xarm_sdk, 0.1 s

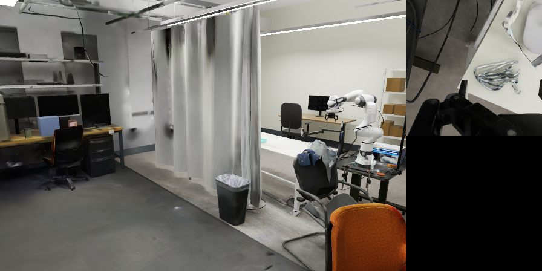R 250 518 379, 9 4 -99, -39 92 0, 86. Camera -3102 -1090 967, 62 75 -22, 77 -64 0
arm.set_servo_cartesian([250.5, 517.6, 378.7, 180.0, 5.8, -157.2])
arm.set_gripper_position(833)

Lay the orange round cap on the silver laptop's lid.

arm.set_servo_cartesian([192.5, 507.4, 397.8, 180.7, 4.3, -142.5])
arm.set_gripper_position(828)
